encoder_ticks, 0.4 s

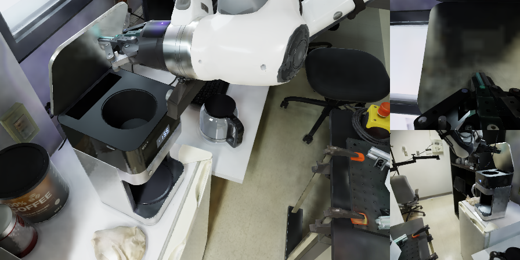R joints -37 16 56 -112 -117 143 115, 748 137 487, 94 -21 -28, 21 98 -3, 0. Camera 463 524 787, 18 -61 -77, -96 -29 0
1625,2227,2682,779,720,3671,3362,0

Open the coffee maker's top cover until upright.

1684,2307,2639,859,653,3657,3380,0
